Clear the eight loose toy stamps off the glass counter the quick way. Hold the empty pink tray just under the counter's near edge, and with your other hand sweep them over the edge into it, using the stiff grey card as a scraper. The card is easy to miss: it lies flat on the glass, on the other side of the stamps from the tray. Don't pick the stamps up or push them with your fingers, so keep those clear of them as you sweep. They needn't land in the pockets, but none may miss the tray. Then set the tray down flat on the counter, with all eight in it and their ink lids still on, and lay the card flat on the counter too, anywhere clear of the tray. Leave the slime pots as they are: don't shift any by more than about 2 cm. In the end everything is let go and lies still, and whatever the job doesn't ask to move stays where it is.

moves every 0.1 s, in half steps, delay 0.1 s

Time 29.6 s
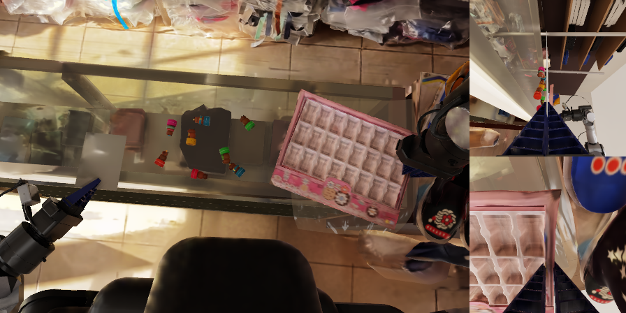C579 R592708281496600492593500463011e612623231 L425708278566506575501400508002e398676172

R502502470500492500490 L510486508498510502498
R498502468500492500490 L508486508498510502498
R498502468498492500490 L508486508498508500498
R498502468498492500490 L507486510496508500498
R500502470500492500490 L510484508496510500498
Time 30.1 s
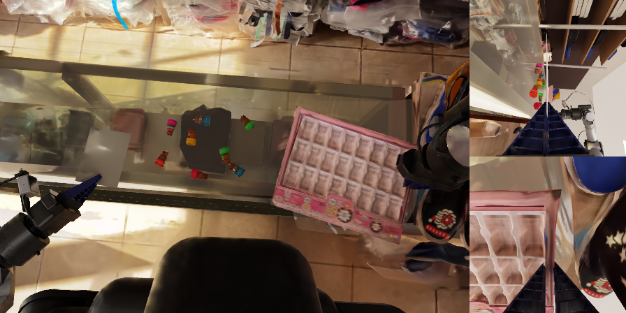C579 R593708274497600492595500469011e613619225 L427705280572509569502401511002e393674175

R500502470500492500490 L510486508498510502498
R498502470500492500490 L509488510498510502498
R498502468500492502490 L509488512498508502498
R500502468498492502490 L509488512498508502498
R500504468498494500490 L511490511496508500498
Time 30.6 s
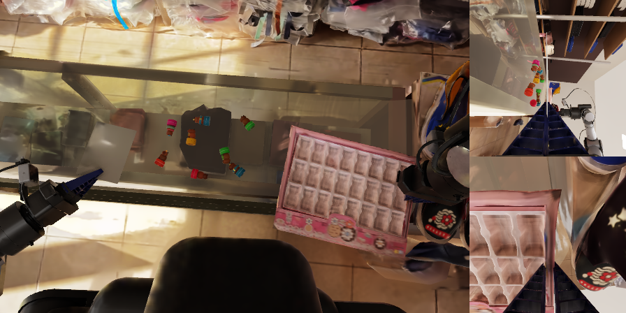C579 R593708267497600492597501476011e613615220 L429702283576512563504401514002e387672180

R498502468500494500490 L511490511496510500498
R500502468500492500490 L511490511498510502498
R500502468498492500490 L509490512498508502498
R498502470498492500490 L509492510496508502498
R500502470500494500490 L511494513496508502498
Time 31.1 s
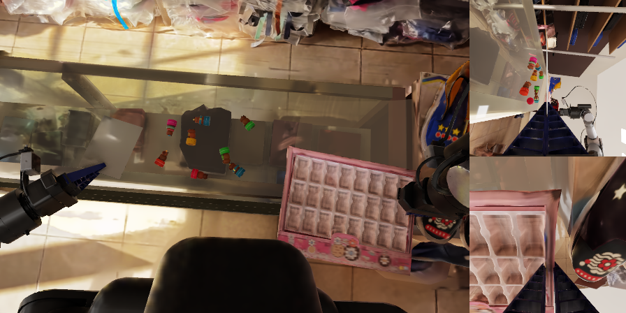C579 R593708260498600491598500482011e612610214 L431699285581515557506402517002e383670186

R500502470500494500490 L511494515496508502498
R502504468500494500490 L511496515496506502498
R500504468500492502490 L511496517498506502498
R502502466498492500490 L513496515498508502498
R500502468498494500490 L513496515496508504498
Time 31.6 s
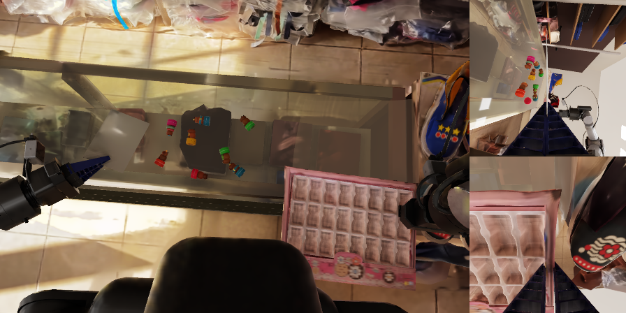C579 R593708252498600491599501488011e611606209 L434697289584517551508402520002e379668192

R500502470500494500490 L511498515496508504498
R499502476 L509498512
R501504476500496500490 L507498510498504502498
R503508472 L509498510498506502498
R506508468498496500490 L511498515498506502498
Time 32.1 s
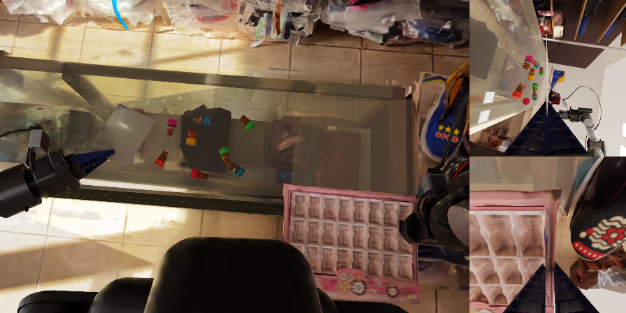C579 R593709246499600492600500493011e608602204 L436696292586520547511403523002e377666198

R506508468e487478489 L511500515496506502498
R506508470500498502490e485476489 L509498514496506504498
R503506476 L507498510
R501514482498498500490 L509498510498504502498
R501524486 L511500513498506502498
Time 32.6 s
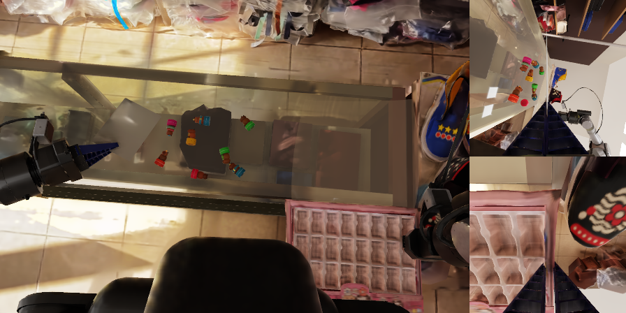C579 R595710240499600491600500495011e606598201 L439695295588523542513404525002e375665204

R499530486 L511498517498508504498
R501530484 L511498515496508504498
R499522488 L507498510
R496522494 L507498510498504502498
R496528498 L509500512498506502498
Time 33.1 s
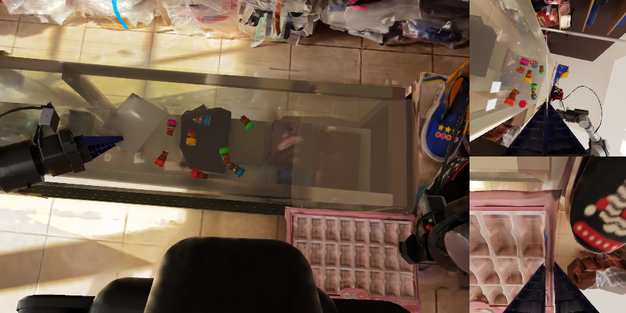C579 R596716237500600491600500496011e607600203 L441695298589526537516405527002e374664211

R498530496 L511498515498506502498
R498530496 L509498514496506504498
R498532498 L509498512498506504498
R498524498 L507498510
R498522498 L509500510498504502498
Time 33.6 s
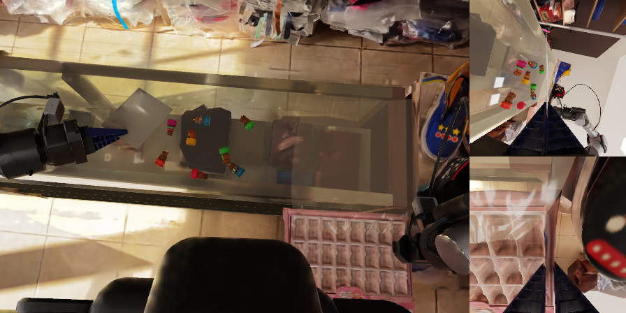C579 R595723237499600491600500496011e610604207 L443694302590528532519406528002e374663217

R498528498 L509498512496506502498
R496532498 L511496515496508502498
R498530498 L511498517496506504498
R498530498 L511498517498506504498
R498520496 L506498508
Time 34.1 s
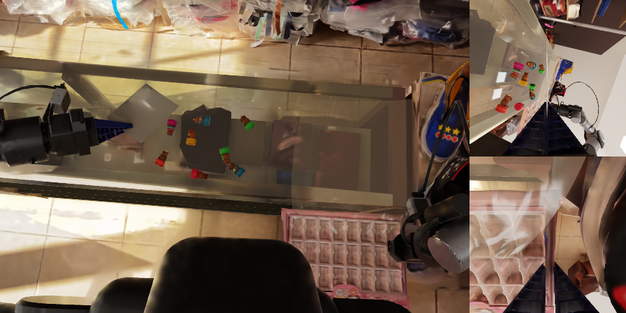C579 R595730237500600491600500496011e612608210 L446693305591531527522407531002e375662224

R492520496500506502490 L505498510498504502498
R488526501502510502490 L509498512496506502498
R488524505502508502490 L509498512
R481512511504510500490 L509498512498504502498
R473504513504512500490 L509500512496506504498
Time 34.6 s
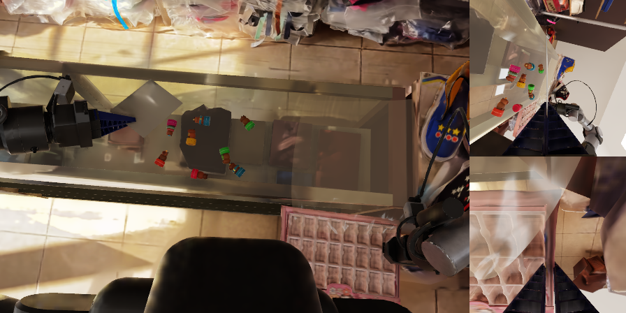C579 R594735235499599489599500488011e613612212 L448692307592533523525408532002e376662229

R469502510504510502490 L509498512498506502498
R470500508 L509498512498504502498
R468500506 L511498513496504504498
R466498506500500502490 L513496515494504504498
R468498506 L511496515494504504498
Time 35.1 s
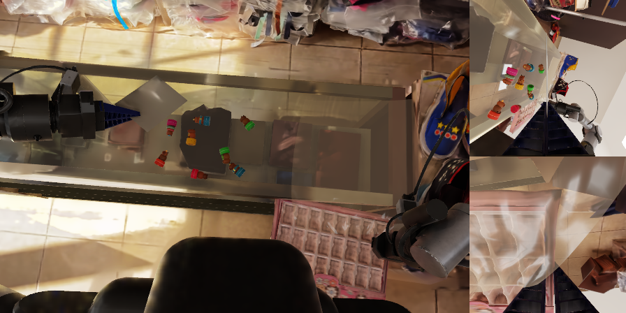C579 R587735237498600491598500481011e614614214 L450691310592536518528410534002e378661236

R468500508 L511496515496506504498
R472500507500500500490 L511498513496504502498
R472500507 L509498510494500502498
R470500508 L506500506492498504498
R466498508 L506498506492498506498
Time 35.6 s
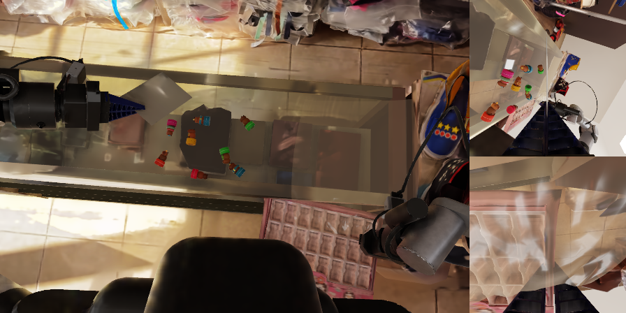C579 R581735238498600491598500480011e614618217 L453690313591538514531413539002e380660241

R468498508 L506498508492498506498
R468500508 L508496508492498506498
R468500508 L506498506492498506498
R468498508 L506498506494498504498
R480498505 L504500504
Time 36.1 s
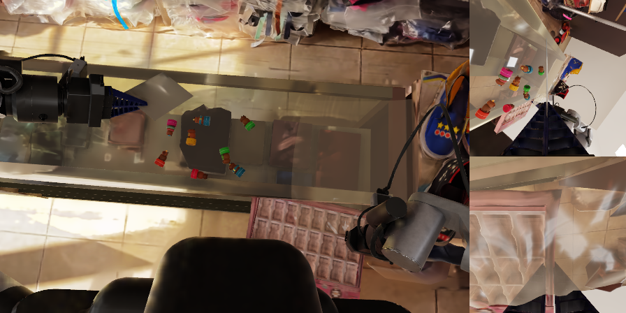C579 R573735240498600491598500480011e615622221 L454690315589543513533418546002e380658244

R480500507 L502500502496498504498
R474500507500498502490 L502500502492496506498
R465500510 L504498502492496506498
R468500508 L504500502494496504498
R468500508502496500490 L504500502494496504498
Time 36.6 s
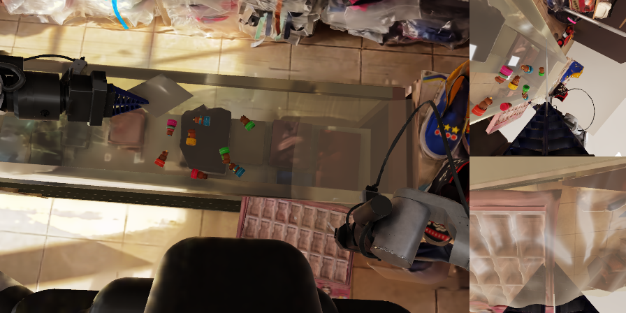C579 R567735241498600490598500480011e615627225 L455689316588546513533422553002e380656245

R470500508 L504500502492496506498
R468498508 L504498502492496506498
R476498507 L502498502496496504498
R476500507e497528512 L502500502496496504498
R472500509e495534516 L502500500494496504498
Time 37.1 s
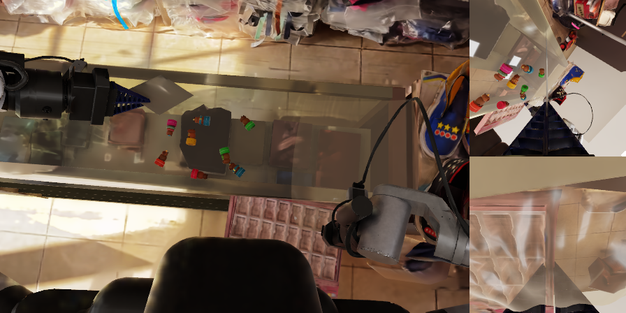C579 R561735243498600491598500482011e614633231 L455689316586550514533427559002e379654245

R468500508500498502490 L502500500492496504498
R470500508 L502498502492496504498
R470500508 L504500504494496506498
R468500508 L504498502494496506498
R469500510500496500490 L504498502494496504498
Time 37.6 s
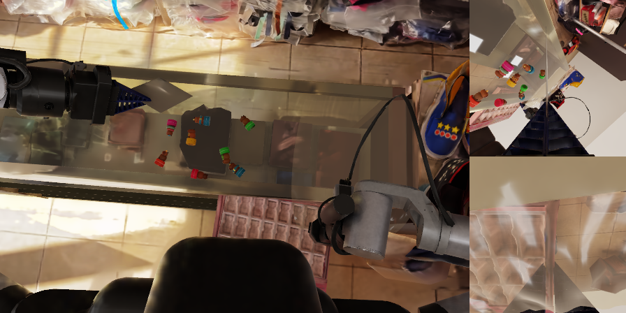C579 R554735245498600491598500483011e612640236 L456688316583554514533432566002e379652246

R478500509 L502500502496498504498
R476500509 L502500502494498504498
R472500509 L502498502492496504498
R468498508 L502500502492494506498
R470498508 L502500502494496506498
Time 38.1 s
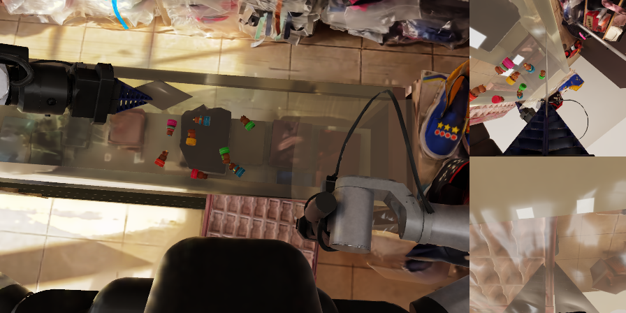C579 R547735247499600491599500484011e608645242 L456688317581557513532438572002e379650247

R470500508500498502490 L504498502494496504498
R470500508 L502498502492496504498
R470500508 L502500502494496506498
R478500507 L502500502496498504498
R478500505500498500490 L502498500496498504498
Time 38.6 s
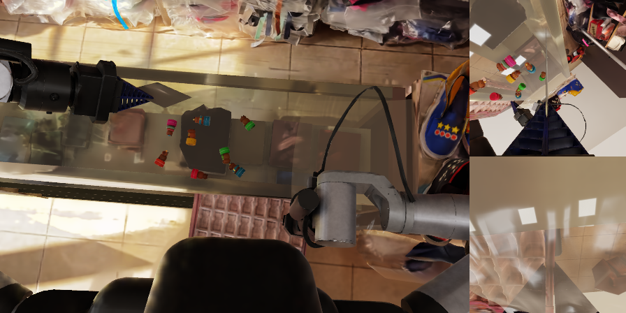C579 R540735249498600491599500485011e603650248 L457688317579560513531444577002e380648248

R474500505 L502498502492496504498
R468500506 L502498502492496506498
R470500506500498500490 L502500504492494506498
R470500506e475526517 L502500502494496504498
R472500507e475524517 L502500502494496504498
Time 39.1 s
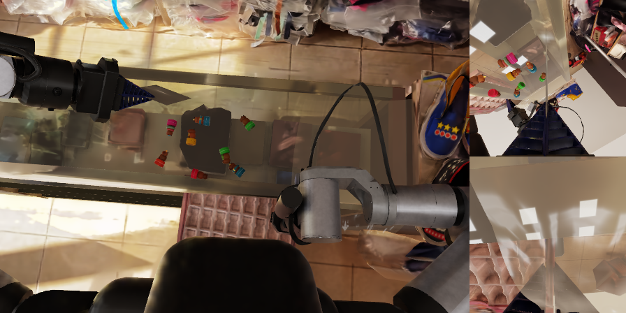C579 R534734251499600491599500486011e598654254 L458687318576564512529451582002e380646250

R470500508500498502490 L502498502492496506498
R478500507 L502498502494496504498
R478500505 L502498502496496504498
R474500507 L502502502494496504498
R470500506 L502498502494496504498
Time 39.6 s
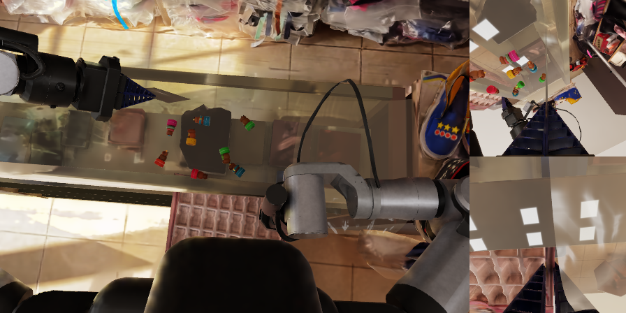C579 R528734252498600491599501487011e592658257 L458687318574566511527457586002e381645251

R470500506500498500490 L502500502492496506498
R470500506 L504500502492496506498
R470500506 L504498504492496504498
R472500507e471494523 L502498502492496504498
R478500503e479490519 L502500502496496504498
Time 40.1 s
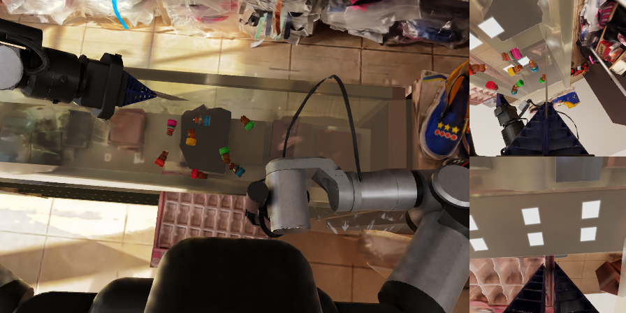C579 R520734254498600491599500488011e585660262 L458686318571570508524464590002e383643254

R478500505500496500490 L504500502496498504498
R472502505 L504500502494496504498
R470500508 L502498504492496504498
R472500507 L502498502492496506498
R472500507 L504498502492496506498
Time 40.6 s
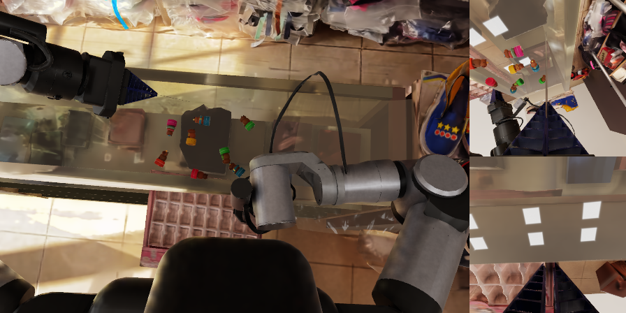C579 R514734256499600491599500489011e578660266 L459686319569572507521471593002e384642255

R470500506 L504498502494496504498
R470500506500498500490e469490518 L502500504492496504498
R478500505e477486515 L502500502494496504498
R480500505 L502500502496496504498
R476502505 L502500502494496504498
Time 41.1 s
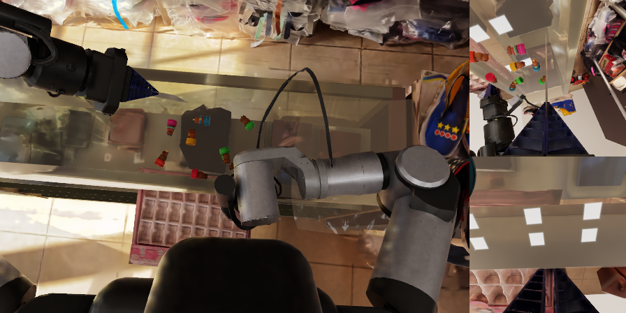C579 R508734258499600491599500490011e572659270 L460686319566575505518478596002e386641258

R474500505 L502498502494496504498
R478500505500498500490 L504498502494496504498
R482500503 L502500502494498504498
R482500503 L502500502494498504498
R484500503 L502500502496498504498
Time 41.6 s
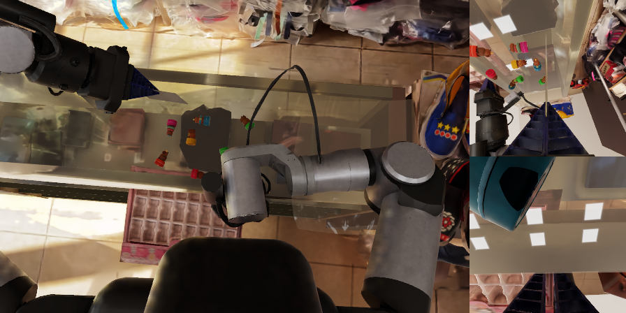C579 R502734259499600491600500490011e567660271 L460685319564577502515484598002e387640260

R486500503e486490509 L502500502498498502498
R486500501e486488507 L502500502496498502498
R486500501
R488500501 L502500502498498502498
R490500501 L500500502498498504498
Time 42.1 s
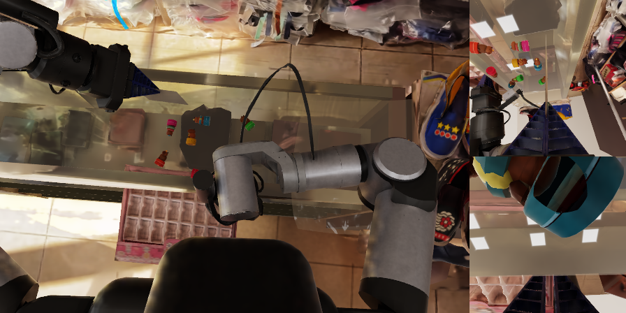C579 R499734260499600491600500491011e563658273 L460685320563578501513488598002e389640261

R490500501500498502490 L502500502496498504498
R490500499 L502500502494498502498
R488500499 L502500502496498504498
R488500499 L502498502496496504498
R490500501 L502498500496498502498
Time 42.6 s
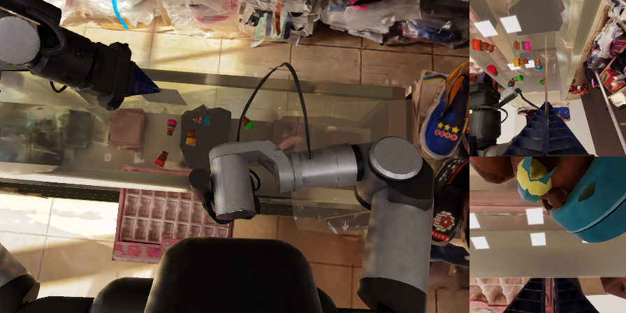C579 R497734260499600491600501491011e562659273 L461685320561579500511492599002e390639262

R490500501 L502500500494498502498
R490500501 L502500502494496504498
R490500499 L504500502496498504498
R490500499 L502500502496498504498
R490500499e488490505 L502500502496496504498
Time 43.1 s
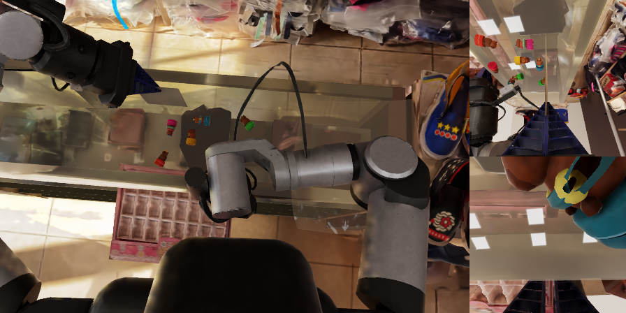C579 R496735261499600491600501491011e560659273 L461684320560580497508497600002e391638264

R490500501e488490505 L502498502496496504498
R494500502
hold
hold
hold
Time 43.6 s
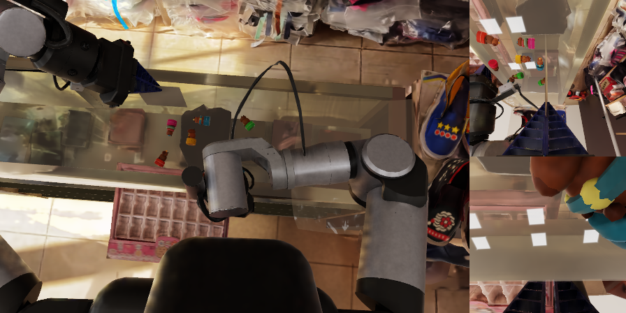C579 R494734261498600491600501491011e559657274 L461684320558581497506500600002e392638265

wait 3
L500512500
L500524500
L500532498
L500532494
L498532494
L498522494
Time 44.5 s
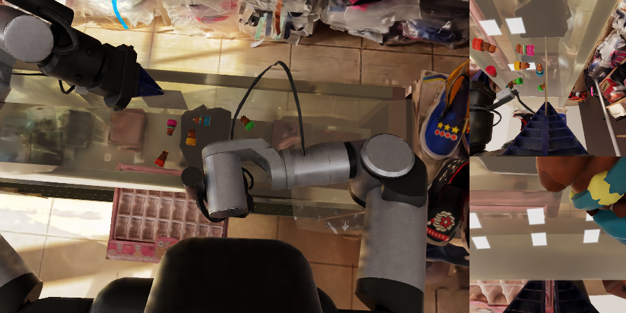C579 R494734261498600491600501491011e559657274 L461690320558581497506499600002e392640264

L499512486
L499508476
L497506472
L498502470
L498500470
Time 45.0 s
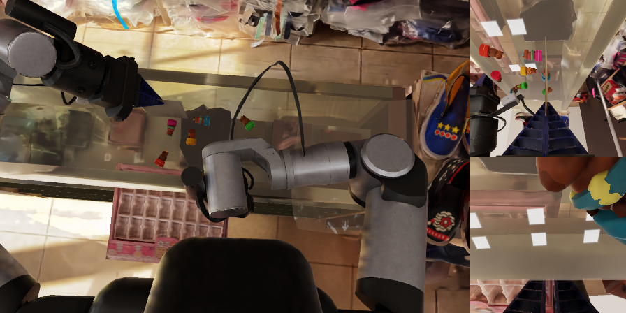C579 R494734261498600491600501491011e559657274 L461693315558582497506500600002e389641261

L498500468
L499500478
L499500478
L499498474
L498498468
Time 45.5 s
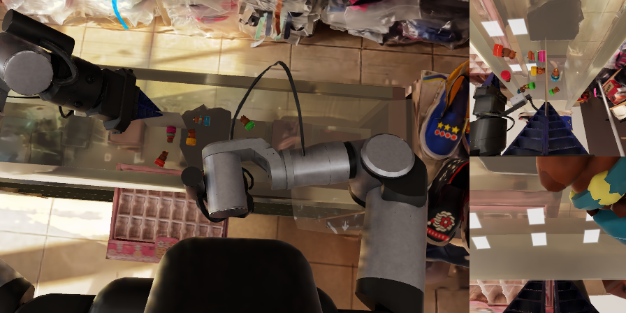C579 R494734261498600491600501491011e559657274 L460693309558582497506499600002e385640256

L499500478
L499500478
L499500474
L498500470
L499500478
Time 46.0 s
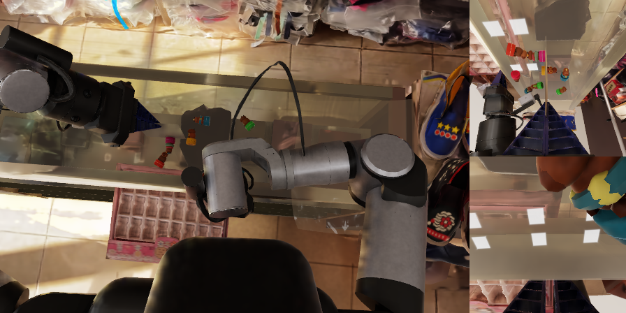C579 R494734261498600491600501491011e559657274 L460693303558581497506499600002e381638252

L499498478
L499498474
L498500468
L499500478
L499500478
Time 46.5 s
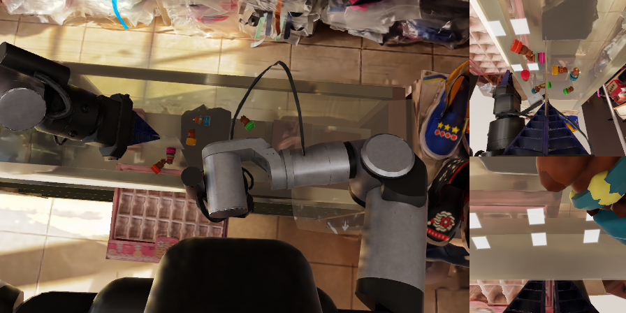C579 R494734261498600491600501491011e559657274 L460693297558581497506499600002e378636247

L497498474
L498500468
L499500478
L499500478
L497500474
